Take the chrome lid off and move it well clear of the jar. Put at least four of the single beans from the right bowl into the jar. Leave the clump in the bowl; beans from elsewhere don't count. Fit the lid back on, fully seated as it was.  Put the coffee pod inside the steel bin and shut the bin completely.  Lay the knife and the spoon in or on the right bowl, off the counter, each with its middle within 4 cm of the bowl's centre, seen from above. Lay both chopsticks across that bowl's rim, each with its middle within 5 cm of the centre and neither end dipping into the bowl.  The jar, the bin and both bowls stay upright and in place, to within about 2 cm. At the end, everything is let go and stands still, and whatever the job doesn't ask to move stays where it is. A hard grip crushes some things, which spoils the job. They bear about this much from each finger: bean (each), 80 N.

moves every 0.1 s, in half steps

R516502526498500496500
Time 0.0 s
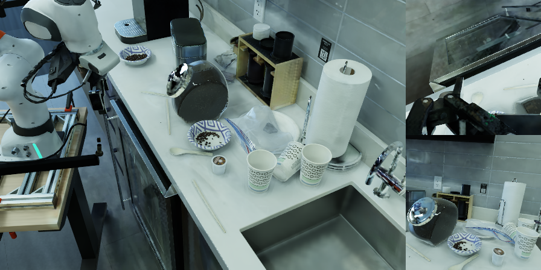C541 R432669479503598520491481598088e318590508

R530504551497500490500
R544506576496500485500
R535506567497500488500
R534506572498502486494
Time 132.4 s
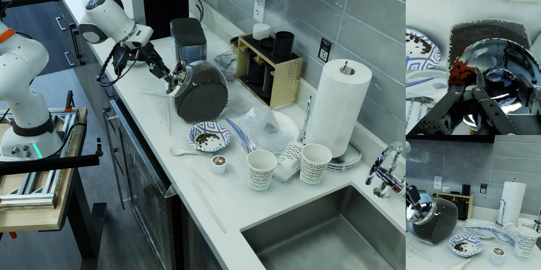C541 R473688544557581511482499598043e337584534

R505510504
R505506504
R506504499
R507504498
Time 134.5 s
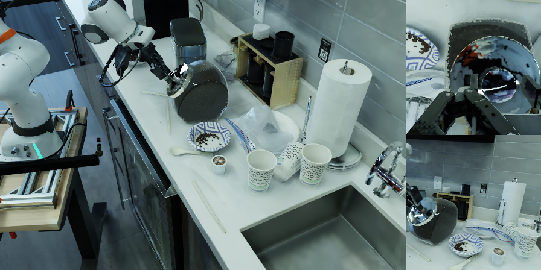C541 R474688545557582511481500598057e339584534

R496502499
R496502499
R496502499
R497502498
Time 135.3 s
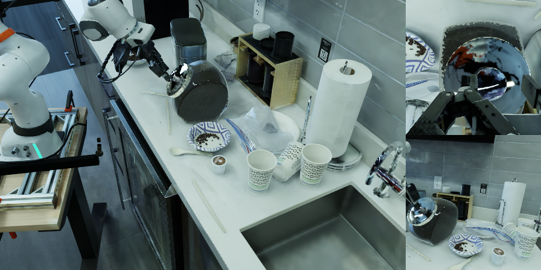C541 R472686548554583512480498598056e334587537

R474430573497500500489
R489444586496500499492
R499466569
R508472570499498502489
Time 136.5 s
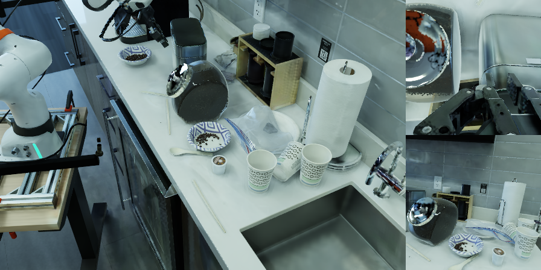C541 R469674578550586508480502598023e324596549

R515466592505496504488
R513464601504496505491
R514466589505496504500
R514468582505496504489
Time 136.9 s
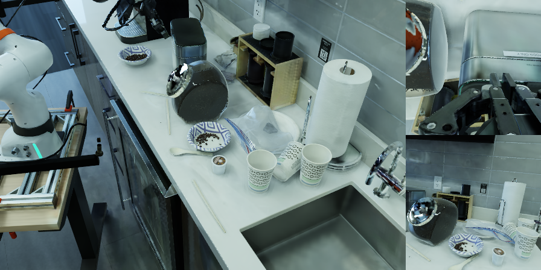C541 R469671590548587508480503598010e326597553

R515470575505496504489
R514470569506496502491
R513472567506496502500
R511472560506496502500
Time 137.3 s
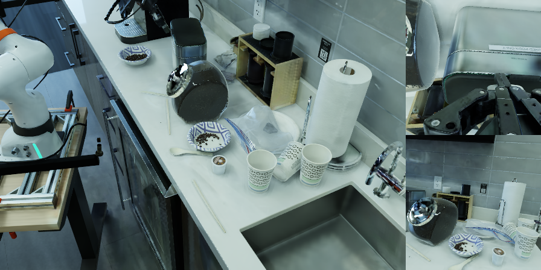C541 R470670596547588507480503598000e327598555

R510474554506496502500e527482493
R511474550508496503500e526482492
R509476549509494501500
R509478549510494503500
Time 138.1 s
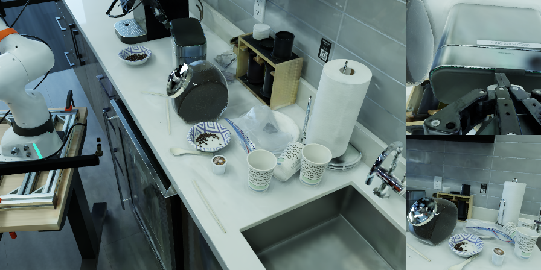C541 R470668602547588506480504598000e329598557

R506480532509494501500
R506482532509494501500
R508480530509494501500
R507484527509496501500
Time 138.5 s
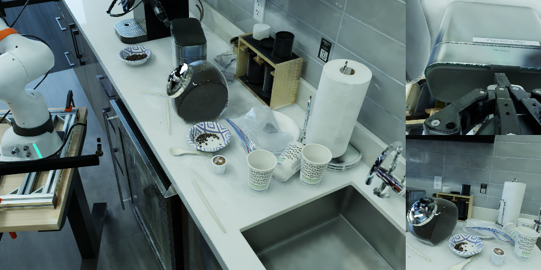C541 R471667604546588507479503598000e330597556

R506488519506496502500
R503494510
hold
hold
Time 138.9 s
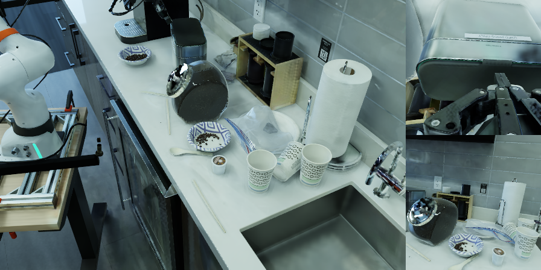C541 R471666606545589511478499598000e332596555

hold
R501500496
R501500496
hold
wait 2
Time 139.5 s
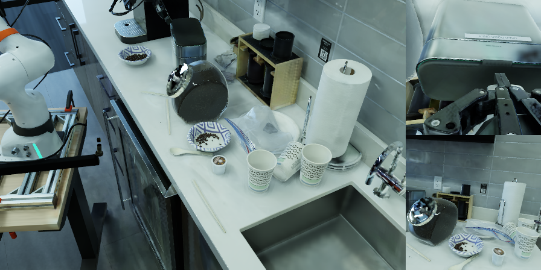C541 R471666606545589511478499598000e332596555

hold
hold
hold
hold
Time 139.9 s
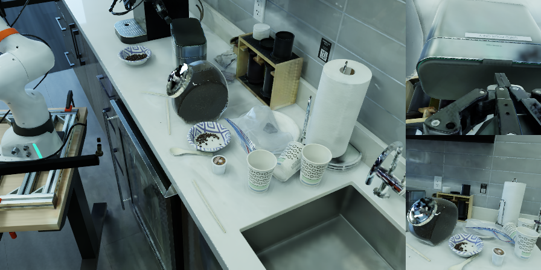C541 R471666606545589510478500597001e332596555

hold
R500502497
hold
hold
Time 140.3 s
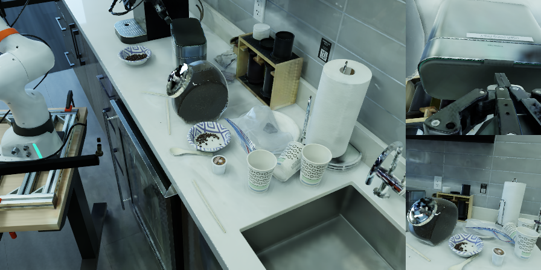C541 R471666606546588510478501598001e331596555

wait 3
R486526502503504485500
R473552503507508470500
R469554502507508473500
R465568494506510472500
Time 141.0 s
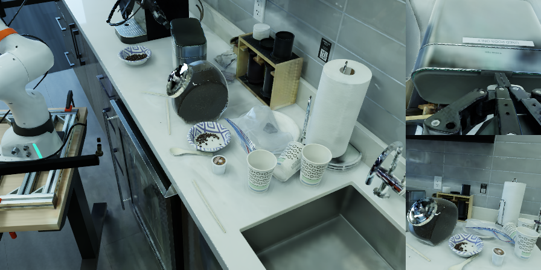C541 R470671607553584512478500598000e328598555

R473568493507512473500
R492562497507510480500
R507554498505508489500
R520532502505508496500
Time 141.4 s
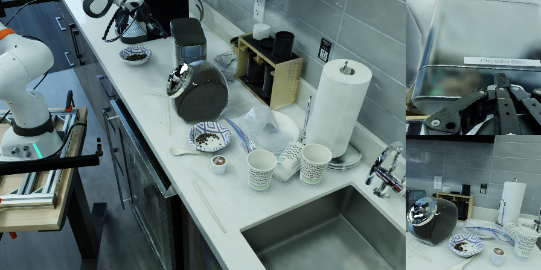C541 R468681605564577510481503598000e324602558

R532514506507506500500
R526504512508506503500
R515500521509502504500
R506500526509500504500
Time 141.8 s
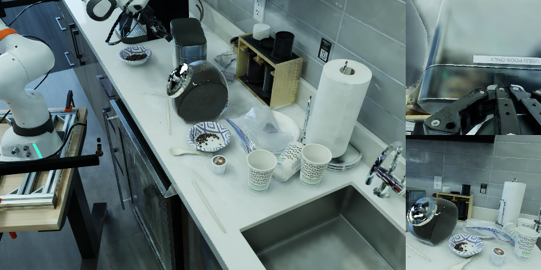C541 R471682603565576508483504599000e326603561

R500500527509500504500
R498492526509500504500
R500480524509500504500
R501470523508500506500
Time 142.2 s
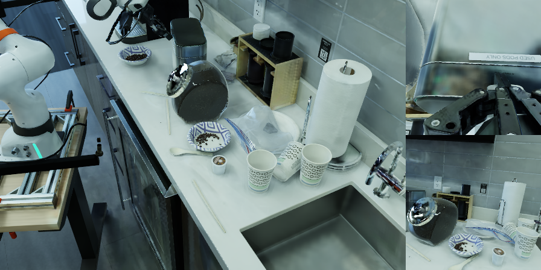C541 R472681605565575509483503598001e326602560

R501464516506502505500
R507454515505502506500
R515444513505500504500
R528426516
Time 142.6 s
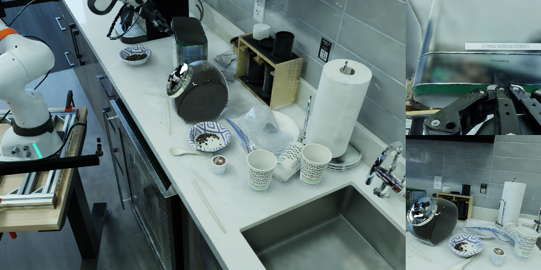C541 R473676606565576511483500599001e327602560

R539414514
R547410514
R555410513
R567418514
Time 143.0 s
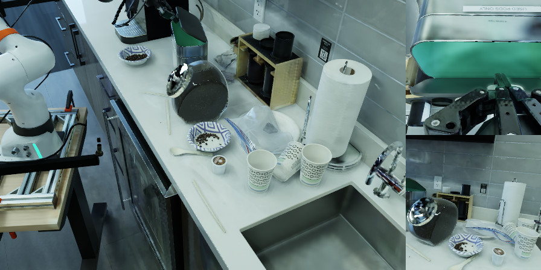C541 R480663608565575512483499599001e330601561

R575428515496500505500
R584442517498500506500
R586456521498498506500
R567472519500498507500
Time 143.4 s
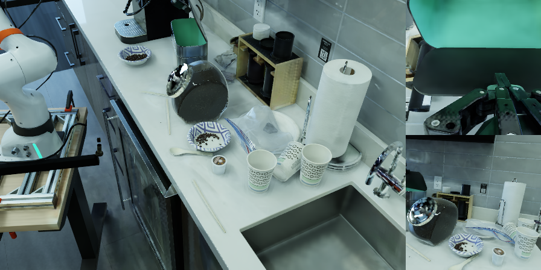C541 R492655609566575510485501599001e338600564

R559484521500496507500
R549490521500496507500
R544494522500496507500
R539494521500496507500
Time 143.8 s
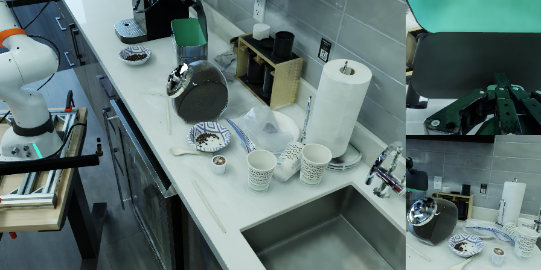C541 R499654610565575510485501599001e346600566

R527494517501496506500
R522494514501496506500
R518496513501496506500
R518498513501496506500
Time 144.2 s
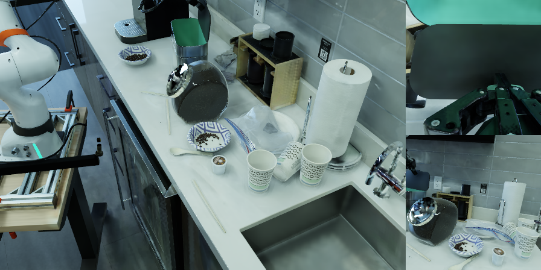C541 R503654611565575510485500599001e350600567

R518498513501496506500
R521498512499496504500
R519496511499496504500
R513494512499496504500
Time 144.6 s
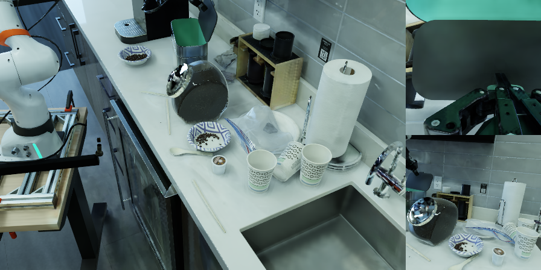C541 R506655611565575510485500599001e353601568

R507494510499496504500
R503492510501496506500
R500494507501496506500
R500494507501496506500
R500494507501496506500
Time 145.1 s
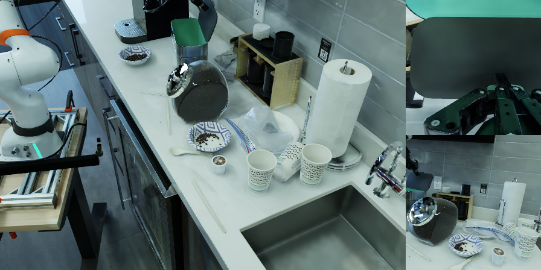C541 R507655612565575510485500599001e354601568

R498494506499496504500
R499496504
hold
hold
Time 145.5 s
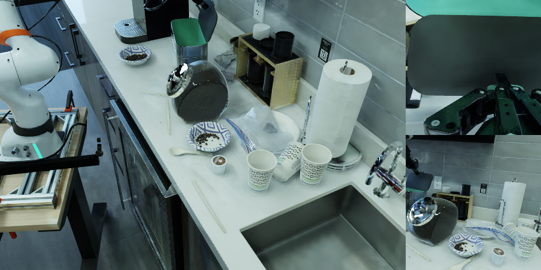C541 R507654613563577511483500599001e355599567

hold
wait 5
R475500484
R447502471500502500500
R423502459
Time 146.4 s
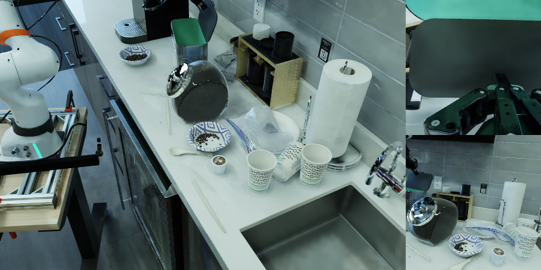C541 R505654612563577511483500599001e354599566

R432506433501508506514
R455510413503514510507
R478514395503520512500
R498514387505522514500
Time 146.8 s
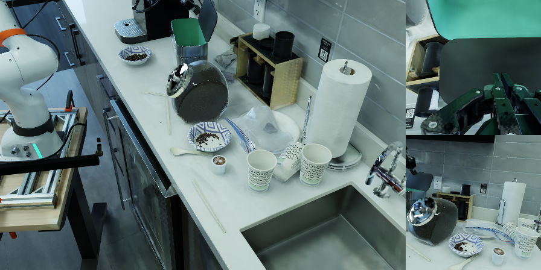C541 R498654603560579509487499599007e347597563

R504514389508522513506
R506512396508520513506
R503510428507514510500
R505512429507514510505
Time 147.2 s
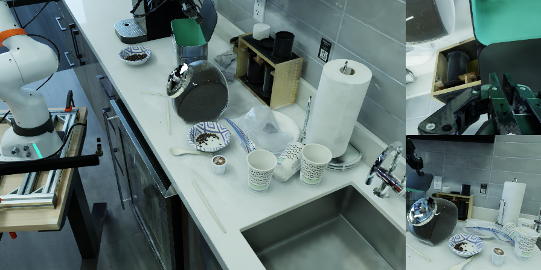C541 R501655587556583505497496600014e349595561

R508512424506514512505
R510512411505516514500
R507510429505512511500
R509512427506512509505
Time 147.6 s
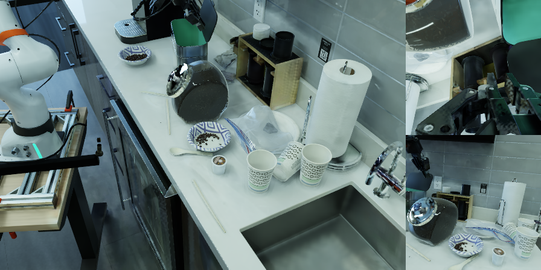C541 R503657575551586503504494600019e352593559

R508514424505514511505
R510516411506514512500
R506512430505512511500
R507516429506512509505
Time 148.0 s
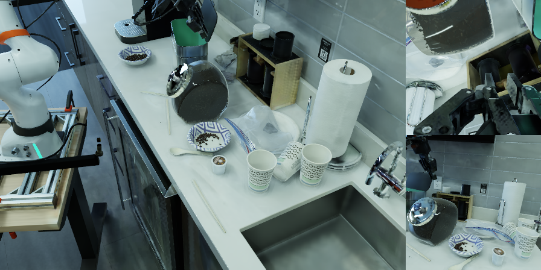C541 R505658564547588501511493599024e356592557

R507520426505512511505
R507522416505514511500
R504518434504510508500
R505522432506510509505e526484472
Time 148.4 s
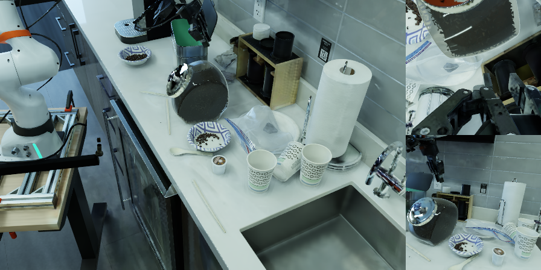C541 R507661553543590500518492598029e360590554

R505526429505510511505
R504532416505512511500
R503526435506510509500
R504530436506510509500
